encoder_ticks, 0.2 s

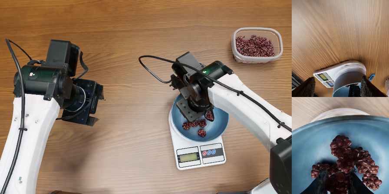R joints 31 99 69 -62 -1 -1, 262 -96 94, -1 1 -100, 53 -85 -1, 18. L joints -8 81 75 -77 17 -84, 250 167 209, 8 -29 -95, 96 -25 15, 48. Camera 33 42 912, 33 0 -95, -4 -100 -1
2395,3175,2835,1340,2035,2036,18,1956,2969,2905,1173,2236,1090,48

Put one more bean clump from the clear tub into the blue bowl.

2410,3168,2805,1360,2040,2067,5,1956,2969,2905,1173,2236,1090,48
